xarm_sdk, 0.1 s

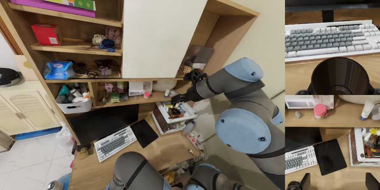R 376 -362 645, 50 1 -87, 1 -100 -1, 87. L 328 -74 54, 87 15 -47, 17 -99 0, 72. Camera 76 0 971, 72 -33 -61, -29 -94 15
right.set_servo_cartesian([375.7, -361.6, 644.9, -179.4, -29.9, 0.3])
right.set_gripper_position(848)
left.set_servo_cartesian([327.5, -74.1, 54.2, 179.8, -61.9, 9.9])
left.set_gripper_position(695)

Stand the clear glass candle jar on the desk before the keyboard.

left.set_servo_cartesian([328.4, -74.5, 49.3, 179.8, -61.8, 9.9])
left.set_gripper_position(850)
